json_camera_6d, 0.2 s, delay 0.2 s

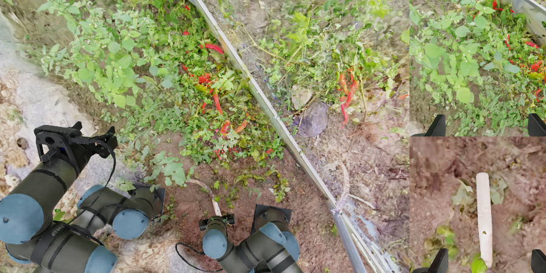R 55 354 1052, 8 8 99, -97 23 6, 88. L -292 -27 652, 10 -57 81, 99 14 -2, 87. Camera 1092, -3 10 -99
{"right": {"position": [0.055, 0.354, 1.052], "rotation": [0.227, 0.970, -0.092, -0.971, 0.232, 0.057], "gripper": 0.088}, "left": {"position": [-0.292, -0.027, 0.652], "rotation": [0.101, -0.806, -0.583, 0.990, 0.141, -0.024], "gripper": 0.087}}

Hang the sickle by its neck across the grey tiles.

{"right": {"position": [0.057, 0.358, 1.054], "rotation": [0.249, 0.963, -0.106, -0.964, 0.257, 0.065], "gripper": 0.088}, "left": {"position": [-0.292, -0.027, 0.652], "rotation": [0.101, -0.806, -0.583, 0.990, 0.141, -0.024], "gripper": 0.087}}
